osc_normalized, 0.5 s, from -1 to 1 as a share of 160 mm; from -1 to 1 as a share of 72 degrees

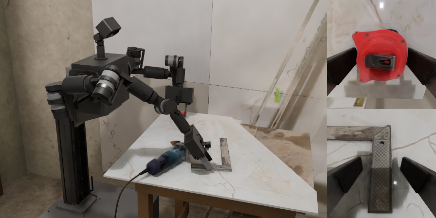R 638 -263 38, 54 15 -83, 27 -96 0, 66. L 334 256 33, 1 -19 -98, -100 -7 1, 78. Camera 946 -1679 806, -32 88 -34, 94 34 0

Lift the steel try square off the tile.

[0.027, 0.009, -0.044, 0.004, -0.001, 0.000, 0.55, 0.007, 0.012, 0.069, -0.001, 0.002, 0.001, -1.00]
